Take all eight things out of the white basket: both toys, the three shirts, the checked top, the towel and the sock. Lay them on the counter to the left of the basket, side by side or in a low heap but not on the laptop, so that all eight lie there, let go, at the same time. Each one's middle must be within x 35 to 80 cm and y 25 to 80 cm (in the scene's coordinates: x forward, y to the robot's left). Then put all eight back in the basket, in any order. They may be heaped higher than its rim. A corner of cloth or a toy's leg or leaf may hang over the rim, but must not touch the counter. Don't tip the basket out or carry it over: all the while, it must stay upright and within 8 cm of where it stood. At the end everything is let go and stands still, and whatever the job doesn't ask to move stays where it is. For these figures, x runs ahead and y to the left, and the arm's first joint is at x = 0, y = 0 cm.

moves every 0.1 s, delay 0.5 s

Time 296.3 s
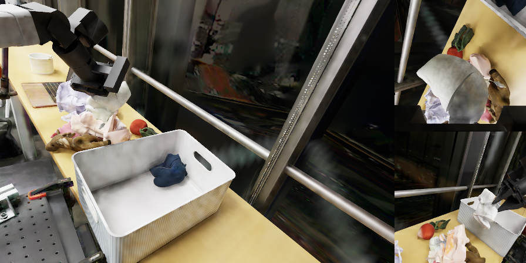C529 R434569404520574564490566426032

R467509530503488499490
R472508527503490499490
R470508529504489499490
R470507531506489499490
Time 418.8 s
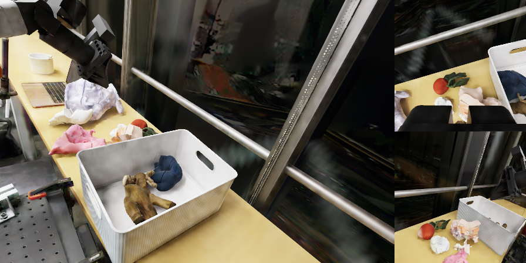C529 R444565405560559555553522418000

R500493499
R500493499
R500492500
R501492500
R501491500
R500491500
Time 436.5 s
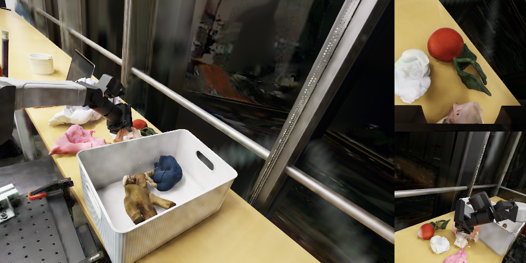C529 R460617425543570557587450495031

R486451505508499496490
R487449503508499497490
R488450500507500497490
R488454498506500498490
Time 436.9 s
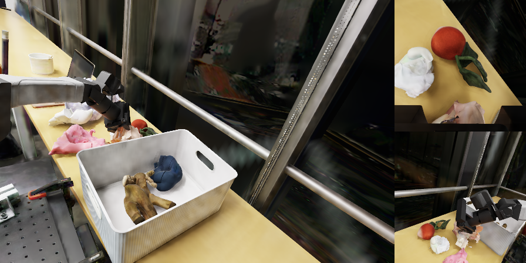C529 R458615423542571556587451497030

R488457497506500498490
R488456497506500498490
R488454497506501498490
R489456497506501498490
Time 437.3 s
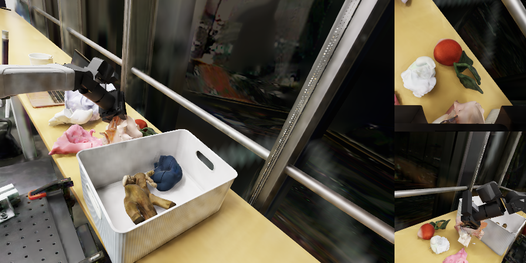C529 R454602422543568560586449496030

R490457498507501498490
R493464501507500498490
R496471504507500498490
R498477507506500498490
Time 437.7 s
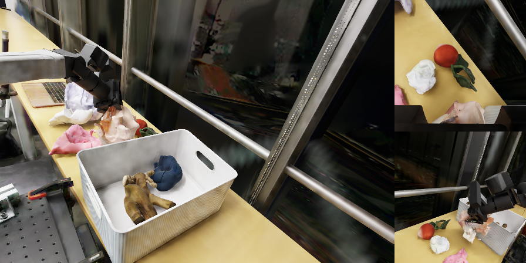C529 R450593419543567560586449496030

R498481508506500498490
R499482509506500498490
R499484509506500498490
R499485509506500498490
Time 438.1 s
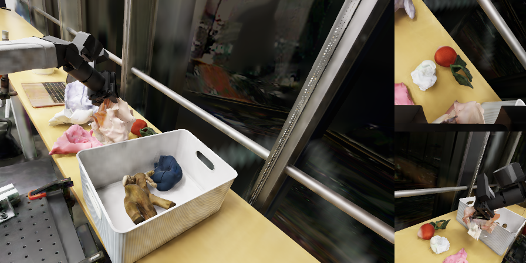C529 R448587417543567560586449496030

R499489507505500499490
R500494506503500499490
R501495504
R502496503
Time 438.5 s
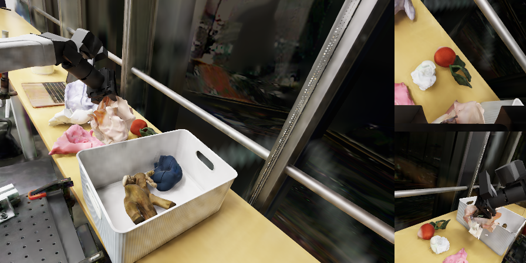C529 R448584417543566561586449495030

R502501502
R501503500
R501504500
R501504500
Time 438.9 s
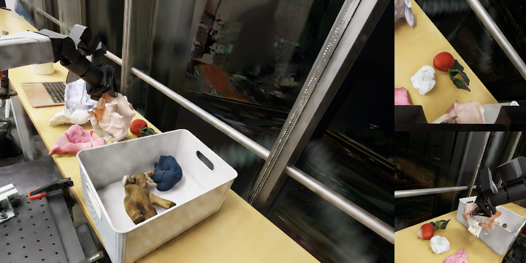C529 R447581418543564564585448494030

R501504500
R501504500
R501504500
R500504500
